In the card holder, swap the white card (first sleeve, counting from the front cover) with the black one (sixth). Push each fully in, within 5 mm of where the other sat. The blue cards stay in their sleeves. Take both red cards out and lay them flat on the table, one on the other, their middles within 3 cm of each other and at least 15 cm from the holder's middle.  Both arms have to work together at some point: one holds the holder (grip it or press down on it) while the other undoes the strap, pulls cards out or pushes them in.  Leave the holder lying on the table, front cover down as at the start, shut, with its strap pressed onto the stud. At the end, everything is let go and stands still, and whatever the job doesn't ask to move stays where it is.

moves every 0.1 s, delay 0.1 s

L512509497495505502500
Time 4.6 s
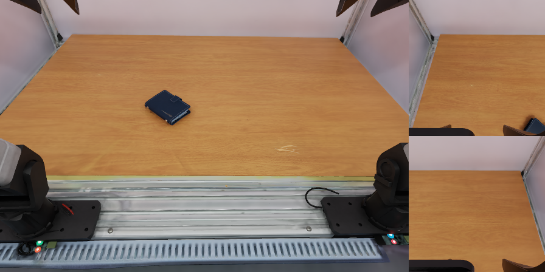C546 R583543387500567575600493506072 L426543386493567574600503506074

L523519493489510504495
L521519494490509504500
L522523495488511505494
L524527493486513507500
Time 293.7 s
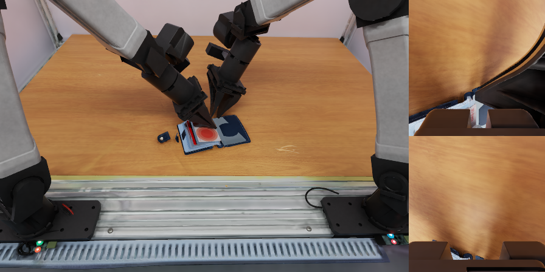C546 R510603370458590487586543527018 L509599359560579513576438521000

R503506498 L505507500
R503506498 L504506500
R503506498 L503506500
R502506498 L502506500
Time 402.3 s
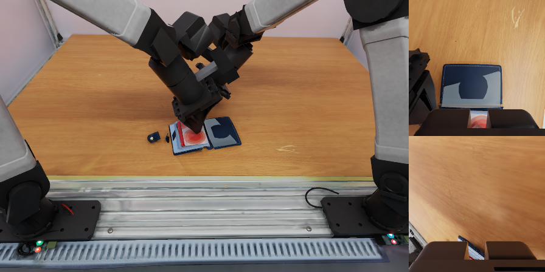C546 R497600367439577482574564522000 L500598350547587513526500403000

R505512496499501495500 L508488504503502497500
R505512496499501495500 L512488506503502496500
R505512496499500495500 L514488507503501496500
R505512496499500495500 L517489509504501496500
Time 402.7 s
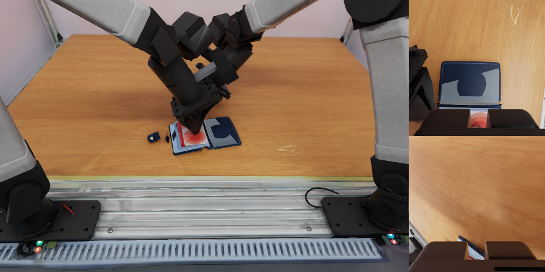C546 R497600367439577482574564521000 L499598350546588512526499403000

R505512496499500495500 L519489510504501496500
R505512496499501495500 L518489509504501496500
R505512496500500496500 L516489509504501495500
R506512496499500495500 L515491508504501495500
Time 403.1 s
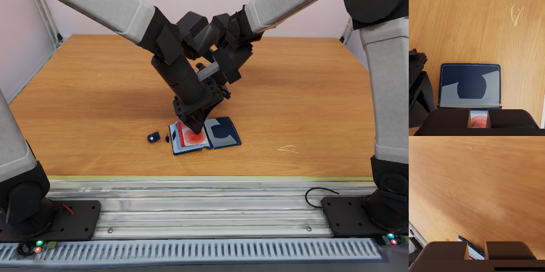C546 R497600367439577482574564521000 L500598350545588511525499403000

R506512496499501495500 L515493508504501495500
R505512496499500495500 L514494508504501495500
R506512496499500495500 L514496508504501495500
R505512496499501496500 L514496508504501495500
R505511496500500496500 L513496507503501496500
R506512496499500495500 L512496506503501496500
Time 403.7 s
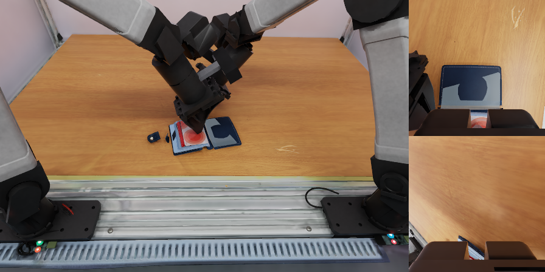C546 R497600367439577482574564521000 L500598350546588512525499403000

R506512496499500495500 L512496506503501496500
R505512496499500496500 L512496506503501496500
R505511496500500496500 L512496506503501496500
R505512496499500495500 L512496506503501496500
R505512496499500495500 L512496506503501496500
R505512496500500496500 L512496506503501496500
R505511496499501496500 L512496506503501496500
R506512496499500495500 L512496506503501496500
R505512496499500495500 L512496506503501496500
R505511496499501496500 L512496506503501496500
R505511496500500496500 L512496506503501496500
R505512496499500495500 L512496506503501496500
R505512496499500495500 L509493505503501496500
R505511496500501496500 L506491504503501496500
R505512496500500496500 L506487505503501496500
R506512496499500495500 L507484505503501496500
R506512496499501495500 L509485505503501496500
R505511496500500496500 L511487505504502496500
R505512496499500495500 L513488507504501495500
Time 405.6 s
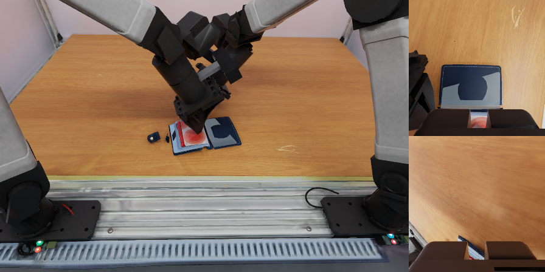C546 R497600367439577482574564521000 L500598350546588511526499403000

R506512496499500495500 L515490507504501495500
R505512496500501496500 L515490507504501495500
R505512496500501496500 L515490507504501495500
R506512496499500495500 L515490507504501495500
R506512496499500495500 L515490507504501495500
R505512496500500495500 L515490507504501495500
R505512496500501495500 L515490507504501495500
R506512496499501495500 L512490506503501496500
R506512496499500495500 L508490505502500497500
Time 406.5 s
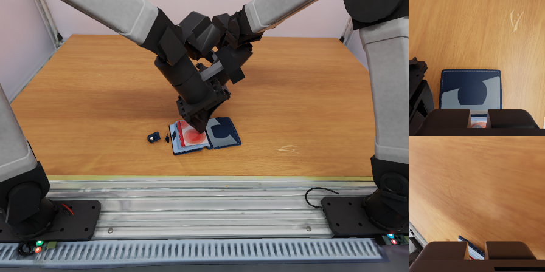C546 R497600366439577482574564521000 L502598351547587512525500403000

R505512496500500495500 L505492505
R505512496500501495500 L502495502
R506512496499501495500 L501497501
R506512496499501495500 L500497501
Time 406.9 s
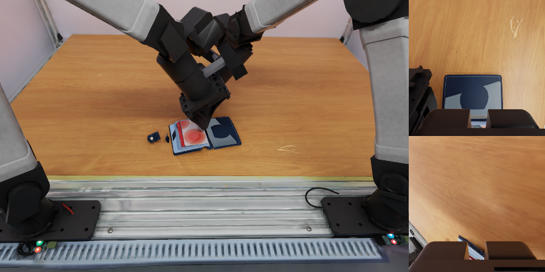C546 R497600366439577482574564521000 L504597352549586513524501403000

R506512496500500495500 L500497501
R506512496499501495500 L500497501
R505512496500501495500 L500497501
R506512496500500495500 L500498501
R506512496499501495500 L501498500
R506512496500501495500 L501498500
R506512496500501495500 L500498501
R506512496499501495500 L500498501
R506512496499501495500 L501498501
R506512496500501495500 L502497502
R506512496500500495500 L502499501
R506512496499501495500 L501502500500500501500
R506512496499501495500 L499505499
R506512496499501495500 L498507499498500502500
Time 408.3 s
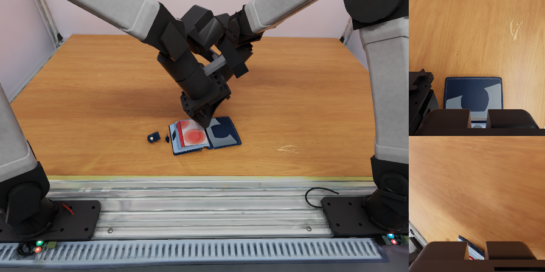C546 R497600366439577482574564521000 L505596352550586514524502403000

R506512496500501495500 L498507499
R506512496500501495500 L498507499
R506512496499501495500 L497508498
R506512496499501495500 L497509498
R506512496500501495500 L497508498
R506512496500501495500 L497508498
R506512496499501495500 L498505498
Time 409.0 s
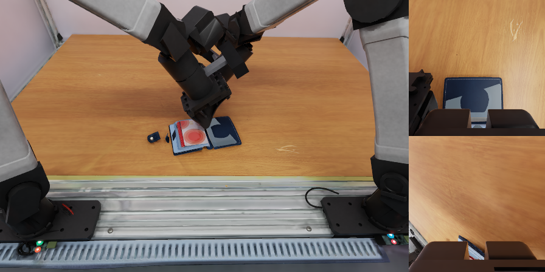C546 R497600366439577482574564521000 L505597352549586513524501403000

R506512496499501495500 L499503498
R506512496500501495500 L499502499
R506512496500500495500
R506512496499501495500
R506512496500501495500
R506512496500501495500
R506512496499501495500
R506512496499501495500
R506512496500501495500 L499501499
R506512496500501495500 L498501499
R506512496499501495500 L498503499
R506512496499501495500 L498504498
R506512496500501495500 L498505498499500501500
R506512496500501495500 L497506498
R506512496499501495500 L497506498
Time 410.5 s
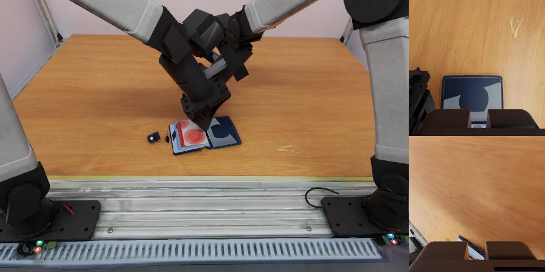C546 R497600366439577482574564521000 L504598352548587512524500403000

R506512496499501495500 L498505498499500502500
R506512496500501495500 L498505497
R506512496500501495500 L498504498
R506512496499501495500 L497504499
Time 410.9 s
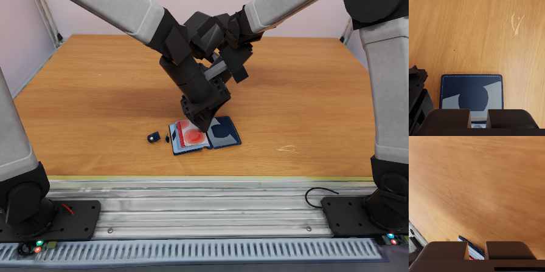C546 R497600366439577482574564521000 L504599352547587511524500403000

R506512496499501495500 L497505498
R506512496500501495500 L496507497
R506512496500501495500 L496508497499500502500
R506512496499501495500 L495509496
R506512496499501495500 L495510496498500503500
R506512496500501495500 L494510496498500503500
R506512496500501495500 L495510496498500503500
R506512496499501495500 L495510496498500503500
R506512496499501495500 L495510496498500502500
R506512496500501495500 L495510496498500502500
R506512496500501495500 L495509496498500502500
R506512496499501495500 L495509495498500503500
R506512496499501495500 L495509495498500502500
R506512496500501495500 L495509496
R506512496500501495500 L495509496498500502500
R506512496499501495500 L495509495498500503500
R506512496499501495500 L495509495498500503500
R506512496500500495500 L495509496
R506512496500501495500 L495509496
R506512497500501495500 L495509496
R506512496499501495500 L495510496498500503500
R506512496499500495500 L496511496498500503500
R506511496500500495500 L496512496498500503500
R505511497500500496500 L496513496497500503500
R505511496500500496500 L497512496498500503500
R505511496500500495500 L498512496498500503500
